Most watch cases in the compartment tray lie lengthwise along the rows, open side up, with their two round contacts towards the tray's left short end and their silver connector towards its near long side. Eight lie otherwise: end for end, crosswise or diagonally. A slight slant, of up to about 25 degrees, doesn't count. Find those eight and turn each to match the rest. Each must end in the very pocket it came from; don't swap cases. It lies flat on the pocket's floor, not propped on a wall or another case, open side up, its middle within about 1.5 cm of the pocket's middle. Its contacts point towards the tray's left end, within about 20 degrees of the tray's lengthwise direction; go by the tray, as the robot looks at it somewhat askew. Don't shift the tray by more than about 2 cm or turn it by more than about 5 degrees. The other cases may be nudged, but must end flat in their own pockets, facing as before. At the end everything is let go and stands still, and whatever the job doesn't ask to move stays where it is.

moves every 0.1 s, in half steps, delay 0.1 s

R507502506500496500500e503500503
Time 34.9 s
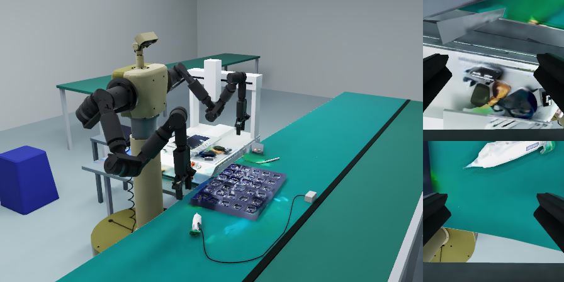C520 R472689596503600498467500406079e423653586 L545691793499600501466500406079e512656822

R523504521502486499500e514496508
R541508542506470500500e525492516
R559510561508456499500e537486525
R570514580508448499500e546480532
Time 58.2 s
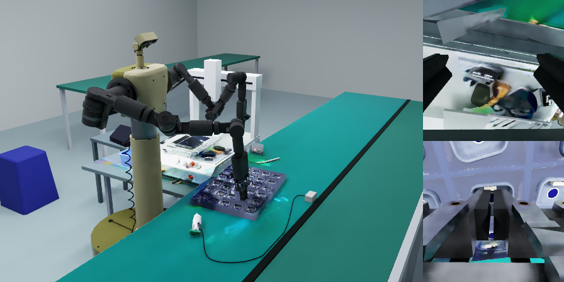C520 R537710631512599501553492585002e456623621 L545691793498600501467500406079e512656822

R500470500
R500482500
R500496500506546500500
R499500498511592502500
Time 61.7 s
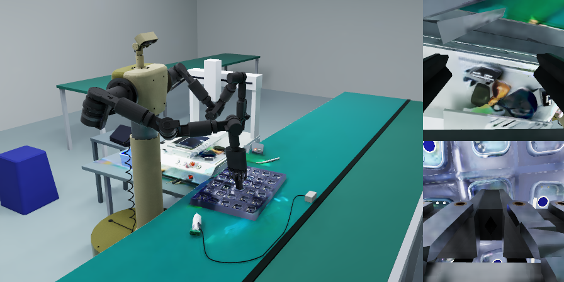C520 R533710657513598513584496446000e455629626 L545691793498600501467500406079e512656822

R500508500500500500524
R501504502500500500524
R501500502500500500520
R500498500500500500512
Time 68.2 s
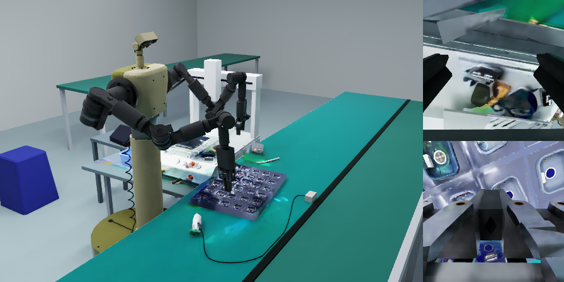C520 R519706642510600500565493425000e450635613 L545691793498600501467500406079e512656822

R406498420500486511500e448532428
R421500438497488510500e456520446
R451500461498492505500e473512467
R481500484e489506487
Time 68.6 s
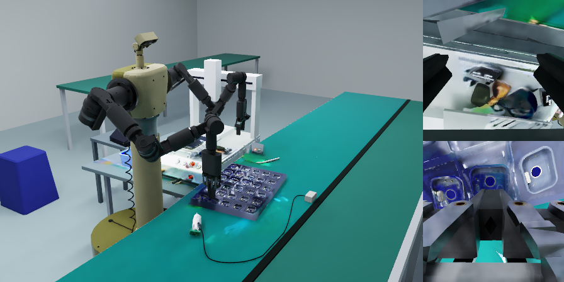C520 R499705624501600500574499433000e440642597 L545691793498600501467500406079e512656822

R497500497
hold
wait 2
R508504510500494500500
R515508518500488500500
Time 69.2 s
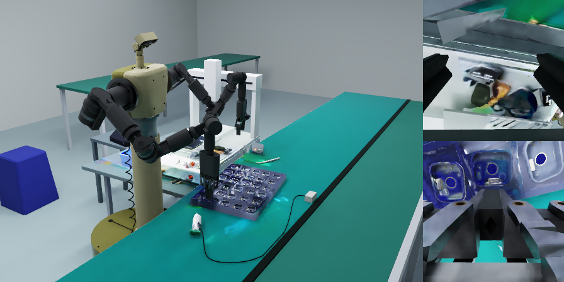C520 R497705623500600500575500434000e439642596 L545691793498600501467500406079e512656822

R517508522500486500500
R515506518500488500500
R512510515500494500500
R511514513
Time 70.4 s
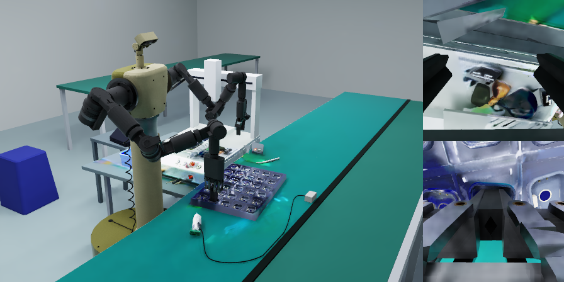C520 R502712629501600500581500442001e441643601 L545691793498600501467500406079e512656822

R500500500500500500520
R499498498500500500512
R499488498500500500512
R500476500500500500512
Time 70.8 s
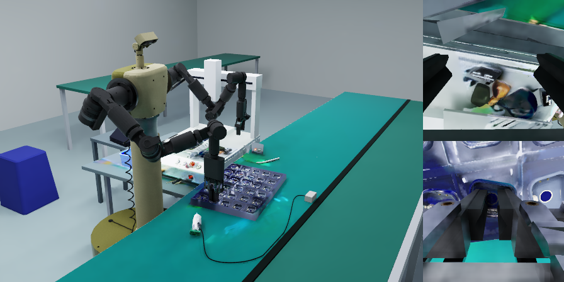C520 R502712629500600500581500442011e441643601 L545691793498600501467500406079e512656822

R502474499500500500512
R504474499500500500512
R502486499500540500512
R500496500500580500512
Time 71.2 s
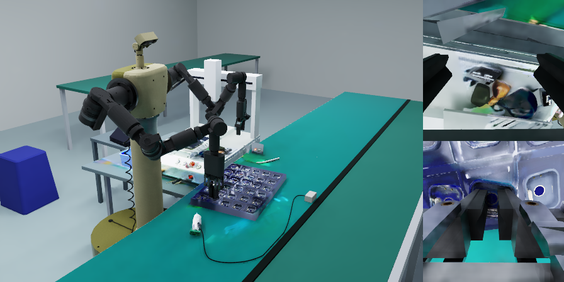C520 R502707628500600500577500436011e442642602 L545691793498600501467500406079e512656822

R500500500500586500512
R500502500500588500512
R498502501500588500512
R498500501500586500512
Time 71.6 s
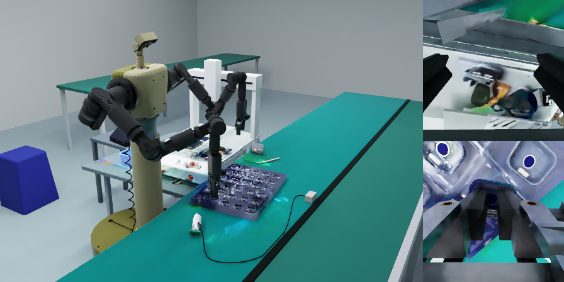C520 R503707629500600500520500402011e442645605 L545691793498600501467500406079e512656822

R500500500500586500512
R500502500500588500512
R500502500500548500512
R498500501500506500512
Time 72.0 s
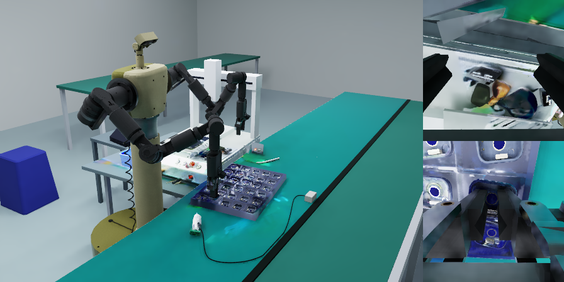C520 R503707629500600500458500409010e442649610 L545691793498600501467500406079e512656822

R500500500500500500512
R500500500500500500512
R500500500500500500512
R499510498500486500512
R497518499500474500512
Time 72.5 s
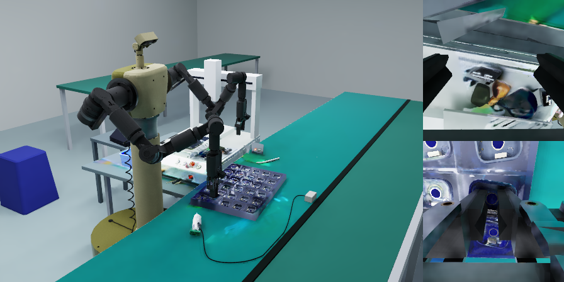C520 R503707629500600500459500409010e442649610 L545691793498600501467500406079e512656822

R498512501500484500512
R499510498500496500516
R500514500500500500516
R498514501500500500516
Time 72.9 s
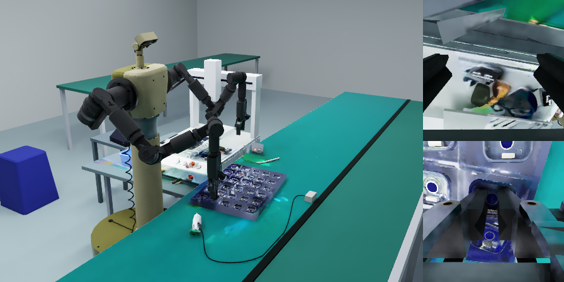C520 R503709629501600500468500405010e441650609 L545691793498600501467500406079e512656822

R500512500500500500516
R500510500500500500516
R500504500500500500496
hold
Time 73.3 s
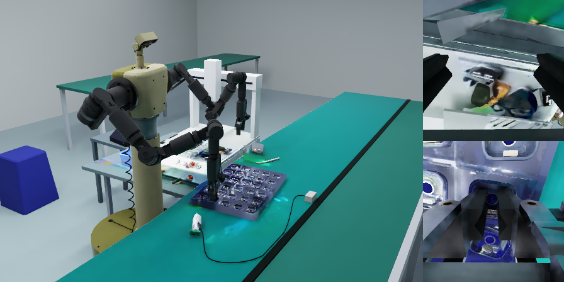C520 R503712629501600500468500405010e440651610 L545691793498600501467500406079e512656822

hold
hold
R500500500500500500506
R500500500500500500506
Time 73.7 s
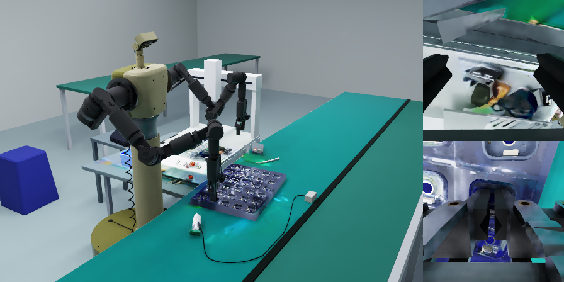C520 R503712629501600500468500405005e440651610 L545691793498600501467500406079e512656822

hold
hold
hold
hold
R500488500500500500491
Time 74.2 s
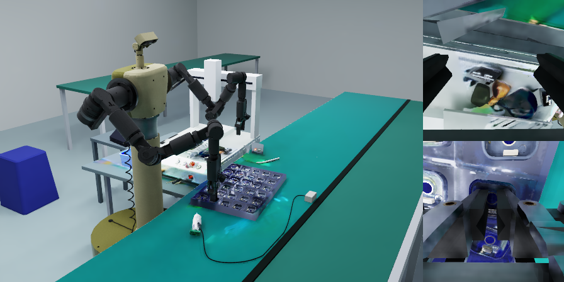C520 R503712629501600500468500405009e440651609 L545691793498600501467500406079e512656822

R500476500500500500491
R500472500500500500540
R500472500500500500540
R500484500500500500540
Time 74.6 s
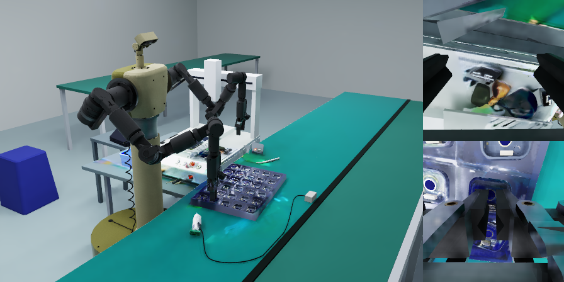C520 R502708629500600500468500405017e441649609 L545691793498600501467500406079e512656822

R500496500500500500540
R500500500500500500537
R501500502500500500525
R500500500500500500510
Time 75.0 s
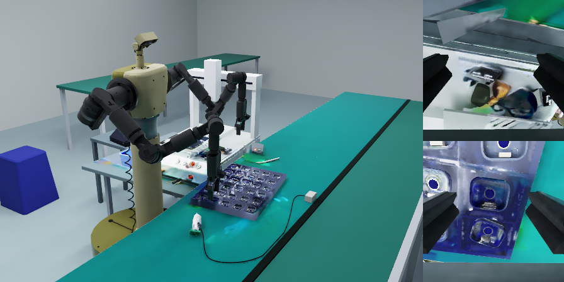C520 R502707629500600499469499405071e442649609 L545691793498600501467500406079e512656822

hold
hold
hold
R521484441489506493500e499488481
R558436306460522479500e497458439
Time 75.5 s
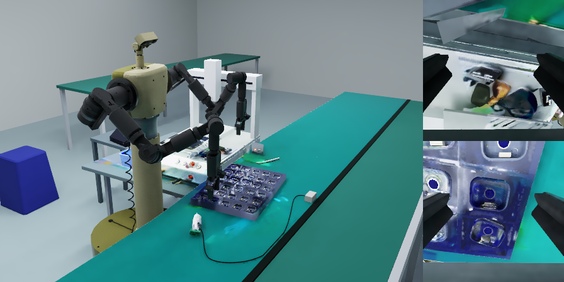C520 R503706627501600498468498405076e442647607 L545691793498600501467500406079e512656822

R567384210441534468500e491436412
R542384258452528473500e487444426
R513446397479512489500e493476469
R502490482
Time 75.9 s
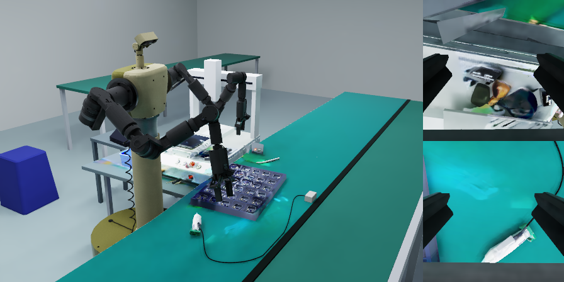C520 R514687581515593465448477418076e440638595 L545691793498600501467500406079e512656822

hold
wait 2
L500504483498502501500e502500493
L496512437497508503500e504496471
L488522381496514506500e508490441
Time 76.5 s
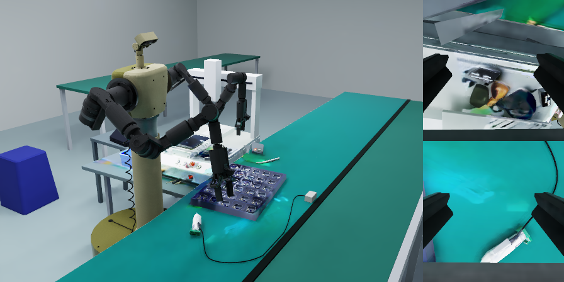C520 R514687580515592464448477418076e440637594 L544691790498600500465499406079e512656820

L476528332494520507500e507484416
L460528306495526504500e505476400
L442528291496528501500e501468389
L428526296497526499500e493460385
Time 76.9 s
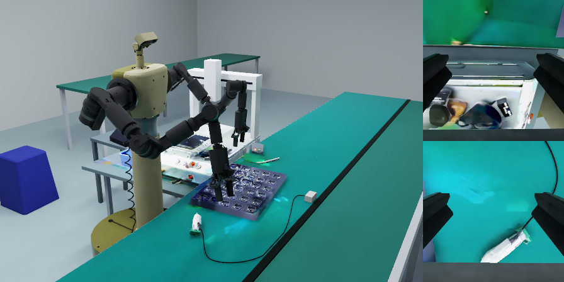C520 R514687580515592464448477418076e440637594 L538698753494600498451495413079e513652802

L423522311500524494500e487454385
L428518341501520491500e481454398
L437512370500516489500e479456414
L454508406500512489500e481464437
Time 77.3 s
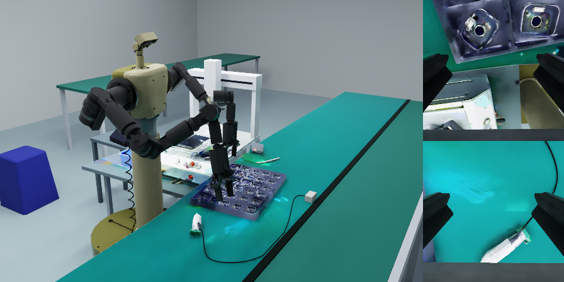C520 R514687580515592464448477418076e440637594 L522703716498600498438498422079e510643781

L473504446499508492500e487478464
L490500480e496494489
L499500498
hold
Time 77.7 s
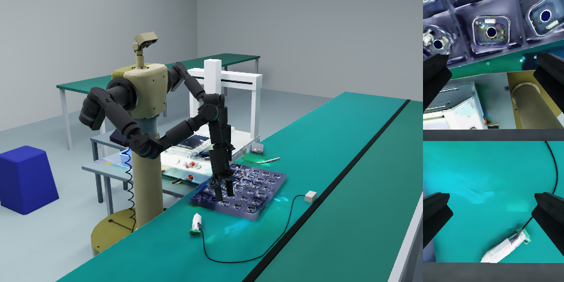C520 R514687580515592464448477418076e440637594 L517703706502600498434500425079e508639773

hold
hold
L504504499501500502460
L507506495500500500460
L506506493500500500460
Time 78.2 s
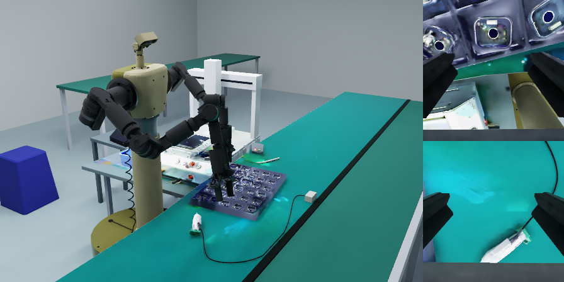C520 R514687580515592464448477418076e440637594 L518704706502600498434500425061e508639773

L506506493500500500460
L506506493500500500469
L507506495500500500483e491506493
L507506495e491508493
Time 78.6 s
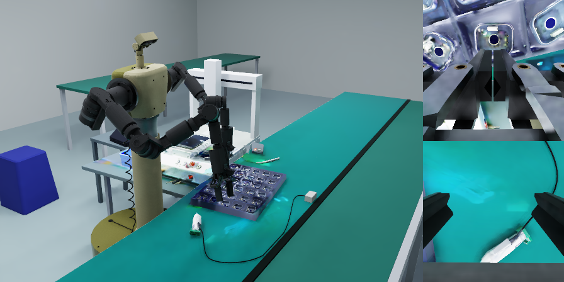C520 R514687580515592464448477418076e440637594 L519705705502600499434500425001e508638772

L506506493
L506506493
L507506495
L510510492
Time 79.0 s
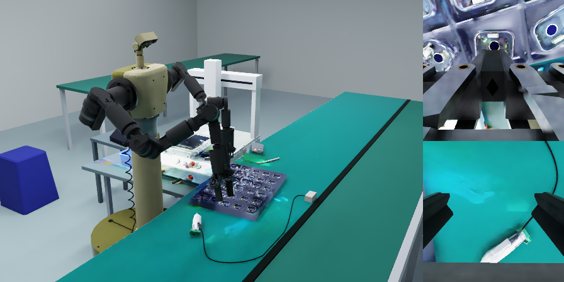C520 R514687580515592464448477418076e440637594 L521707704502600498434500425000e506639771

L511514489
L508510493
L503512497
L502516499
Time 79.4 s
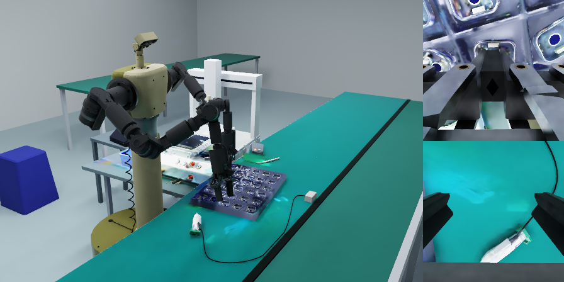C520 R514687580515592464448477418076e440637594 L523709702502600498434500425000e506638770

L502512499
L500510500
L500510500
L498508501500500500524
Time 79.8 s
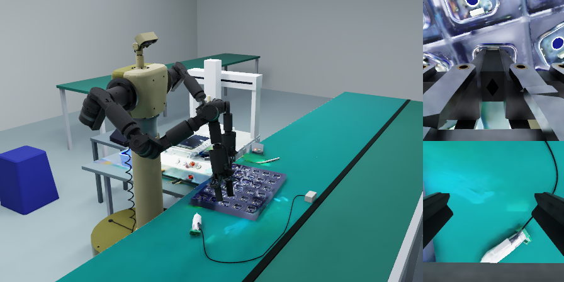C520 R514687580515592464448477418076e440637594 L523711701502600498434500425000e506638770

L498504501500500500524
L500500500500500500521
L500498500500500500512
L500488500500500500512e494502496
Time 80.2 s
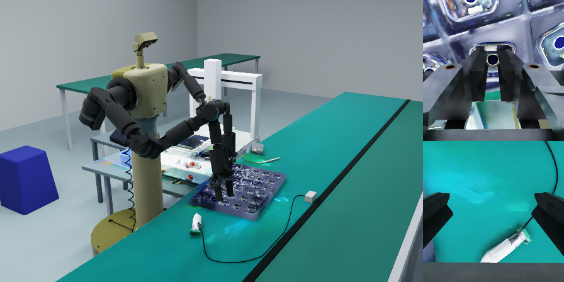C520 R514687580515592464448477418076e440637594 L523712701502600498434500425011e505639770

L500476500500500500512e496496495
L503472497500500500512
L505474496500500500512
L504484499499546498512
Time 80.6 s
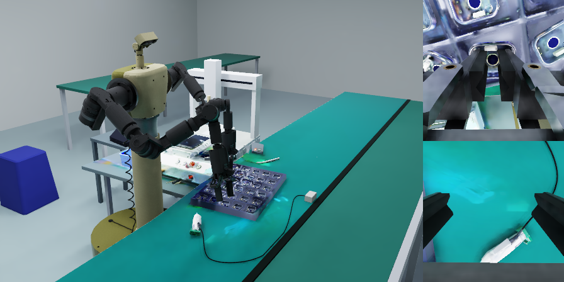C520 R514687580515592464448477418076e440637594 L523708701502600498434500425011e505638769

L500496500501594497512
L500500500501604497512
L502498499501602497512
L501500502501602497512
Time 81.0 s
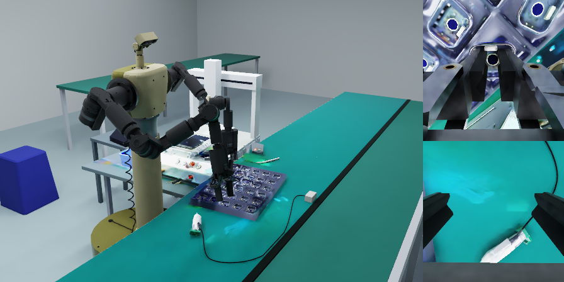C520 R514687580515592464448477418076e440637594 L523707701502600497404501473011e508635770

L500500500501602497512e504502505
L503500501501602497512e499506503
L498500501501604497512
L500500500501602497512
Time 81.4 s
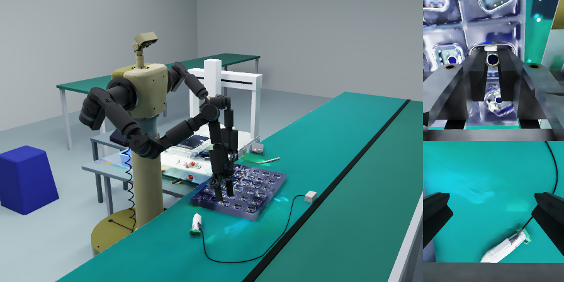C520 R514687580515592464448477418076e440637594 L524707701501600496421503561011e510633772

L500498500501602497512
L500498500501602497512e495504498
L501500502501602497512e491510493
L498500501501600497512
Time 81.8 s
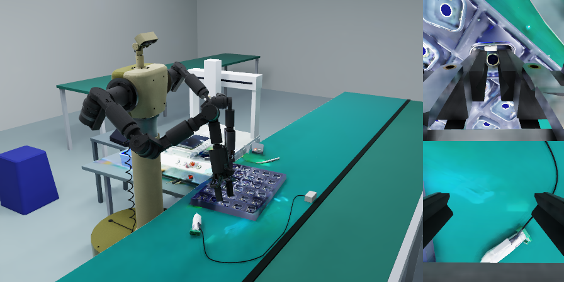C520 R514687580515592464448477418076e440637594 L524706701501600496491504600011e511631772

L500500500501602497512
L500500500500554500512
L502498499500506500512e492510496
L500500500500500500512e492512495
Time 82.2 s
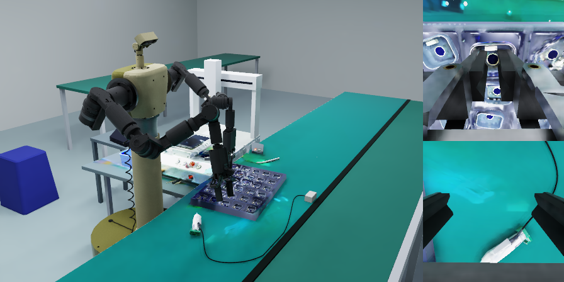C520 R514687580515592464448477418076e440637594 L524706701500600497544503590011e511630772

L500500500500500500512
L500500500500500500512
L500500500500500500512
L500500500500500500512
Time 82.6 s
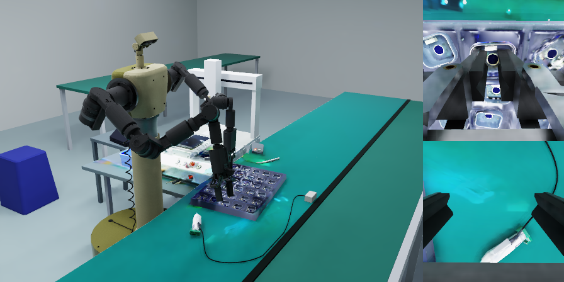C520 R514687580515592464448477418076e440637594 L523706701499600497544503590011e511631771

L500500500500500500512
L501508502500500500512
L503516501500500500512
L501512502500500500512
L500512500500500500516e485524493
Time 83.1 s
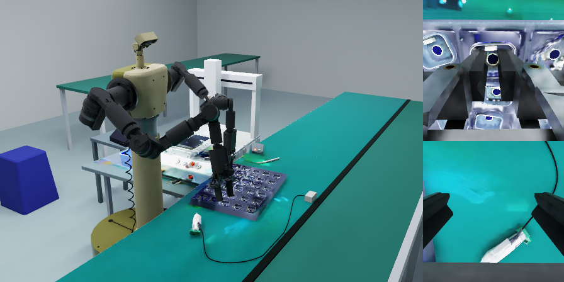C520 R514687580515592464448477418076e440637594 L523708701499600497544503590011e510632772

L500516500500500500516e480528492
L500516500500500500516
L498510501500500500516
L498508501500500500516
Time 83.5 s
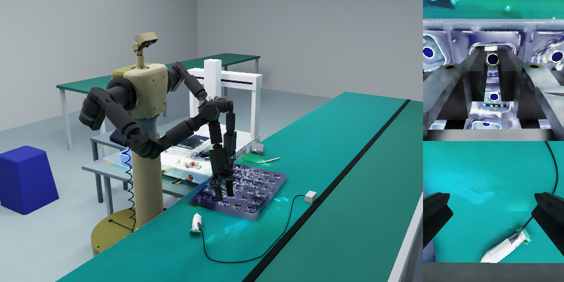C520 R514687580515592464448477418076e440637594 L524711701500600497544503590011e508636771

L500506500500500500496
hold
hold
hold
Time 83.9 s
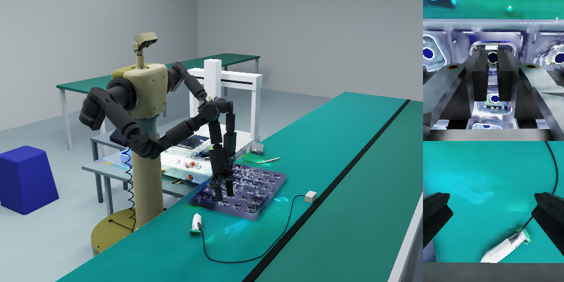C520 R514687580515592464448477418076e440637594 L524712701499600497544503590007e508636771

hold
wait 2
L500488500500500500494
L500476500500500500494
L500484500e493500492
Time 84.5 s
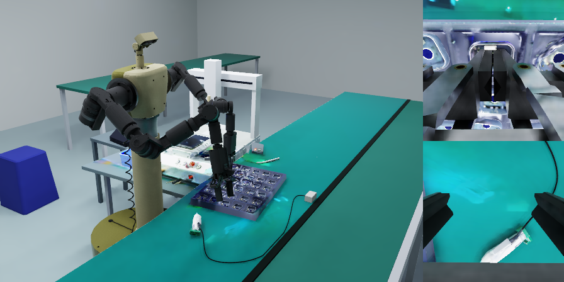C520 R514687580515592464448477418076e440637594 L524711701500600497544503590001e508636771

L500484500e493500492
L500476500
L500486500501462502500
L500496500501422504500
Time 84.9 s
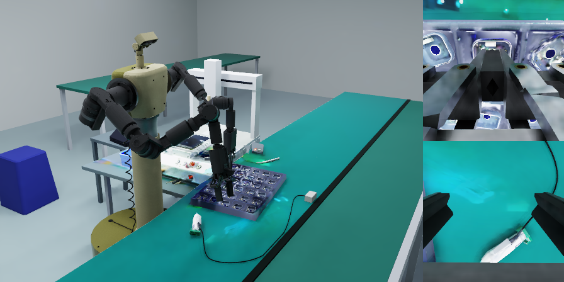C520 R514687580515592464448477418076e440637594 L524706701500600497538503592000e507636770

L497500499501414504500
L499500498501416504500
L499500498501456502500e503498501
L498500501500492500500e508494505
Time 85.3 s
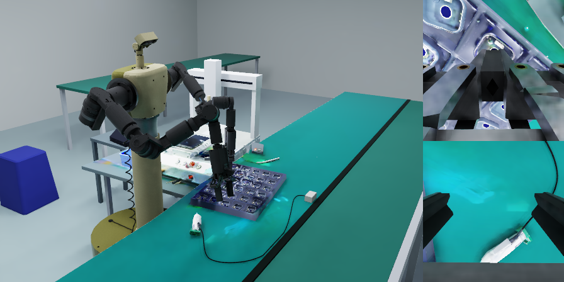C520 R514687580515592464448477418076e440637594 L523706701499600497480503598000e505637768

hold
hold
hold
L521500522502496499500e515498518
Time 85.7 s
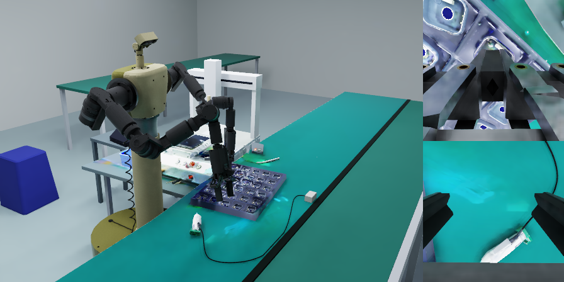C520 R514687580515592464448477418076e440637594 L523706701498600497478503597000e507637770

L563498572504488499500e547494557
L588494610506482498500e565490589
L570494596506486498500e549488575
L529498543502494499500e521494535
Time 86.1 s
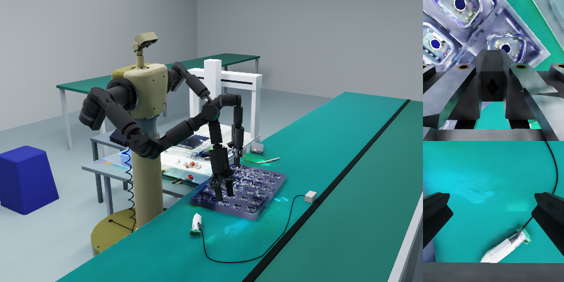C520 R514687580515592464448477418076e440637594 L536705717500600500469500595000e514635780

L507500508
hold
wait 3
L488504496500504500500
L478508493500508500500
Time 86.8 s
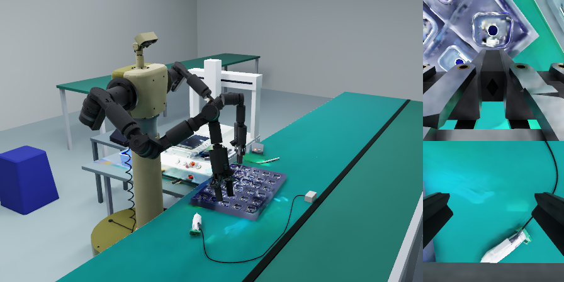C520 R514687580515592464448477418076e440637594 L538705720500600500468500595000e517635784

L476508492500508500500
L481506494
L483510496e483524489
L485516495e479528489
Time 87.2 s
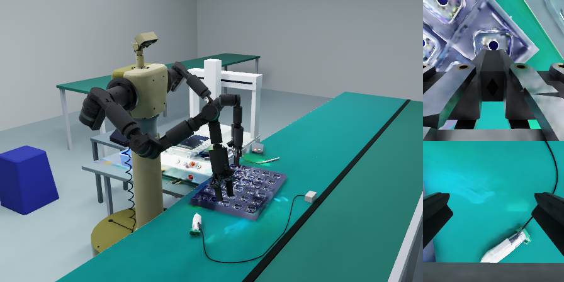C520 R514687580515592464448477418076e440637594 L534707718500600500472500596000e516637784

L488514496
L494512500
L498516501
L500514500
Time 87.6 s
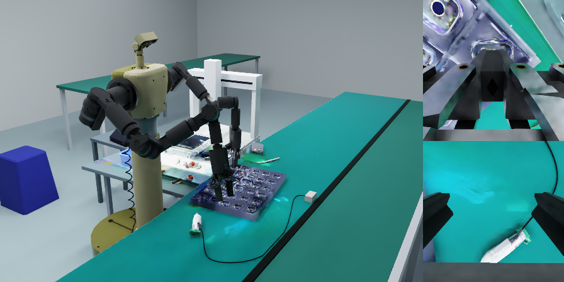C520 R514687580515592464448477418076e440637594 L532709718500600500472500596000e513641782

L500510500
L500510500
L500508500500502500524e489512493
L500504500500502500524e489512493
